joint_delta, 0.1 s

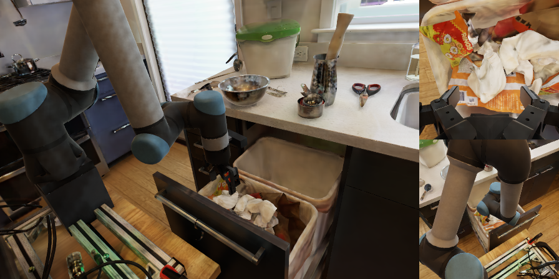R joints -243 -49 131 -173 -89 -52, 317 -327 -134, 1 0 -100, -19 -98 0, 85. Camera -103 -733 382, 60 62 -51, 65 -75 -13

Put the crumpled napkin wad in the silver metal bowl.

R490517513476493473501
